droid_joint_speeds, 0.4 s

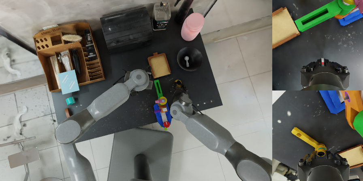R joints 59 70 -110 94 -10 -1 -47, 630 -112 32, 55 -10 -83, 17 99 0, 31. L joints 145 63 -108 -72 -10 40 82, 563 131 30, 0 0 -100, -100 4 0, 11. Camera 421 114 1150, 12 1 -99, 14 -99 1

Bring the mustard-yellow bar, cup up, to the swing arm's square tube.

[-0.04, -0.03, 0.06, -0.01, -0.05, 0.01, -0.05, 0.80, 0.00, 0.00, 0.00, 0.00, 0.00, 0.00, 0.00, 1.00]
